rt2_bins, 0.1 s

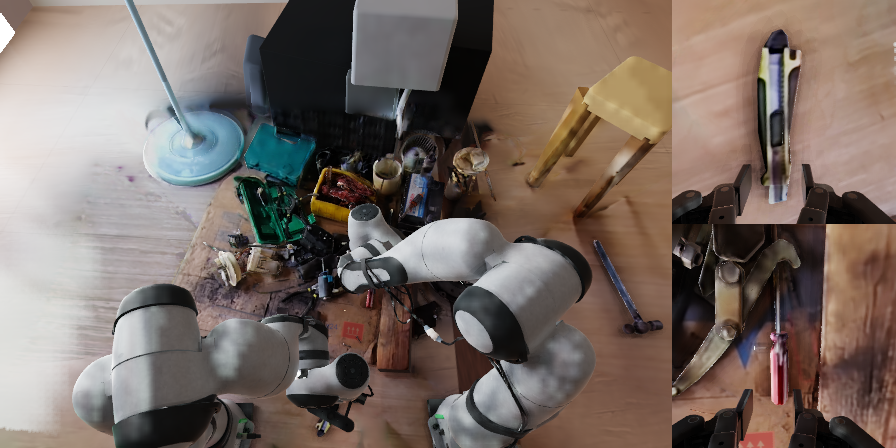R 369 -92 69, -15 -8 -99, -20 -97 11, 37. L 82 6 23, 4 8 -100, 44 90 9, 46. Camera -101 10 1187, 54 0 -84, -2 -100 -1

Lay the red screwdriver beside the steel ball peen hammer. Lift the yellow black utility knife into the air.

0 128 127 126 128 128 128 149 128 128 128 128 128 128 123
